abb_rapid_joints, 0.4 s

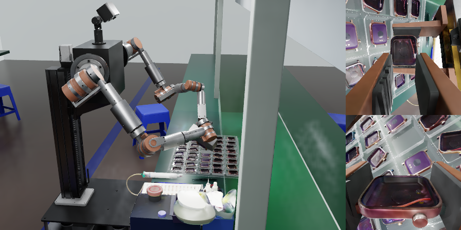R joints -53 70 58 -72 73 71 -28, 502 -76 89, 1 70 -71, 84 -39 -38, 46. L joints -123 -92 134 -84 -42 66 -60, 498 -35 133, 7 -71 -70, -1 -71 71, 17. Camera 517 -1776 874, -10 93 -34, 99 10 0
T_ROB_R: MoveAbsJ [-53.2,69.5,58.4,-71.6,73.3,71.1,-28.3], vmax, fine, tool0;
T_ROB_R: g_MoveTo 45.6;
T_ROB_L: MoveAbsJ [-123.0,-92.4,134.0,-83.9,-41.7,65.9,-60.1], vmax, fine, tool0;
T_ROB_L: g_MoveTo 17.0;

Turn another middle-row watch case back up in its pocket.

T_ROB_R: MoveAbsJ [-56.1,72.4,65.3,-72.2,68.6,75.2,22.3], vmax, fine, tool0;
T_ROB_R: g_MoveTo 34.1;
T_ROB_L: MoveAbsJ [-123.1,-92.3,133.9,-84.1,-41.7,65.9,-60.2], vmax, fine, tool0;
T_ROB_L: g_MoveTo 49.9;
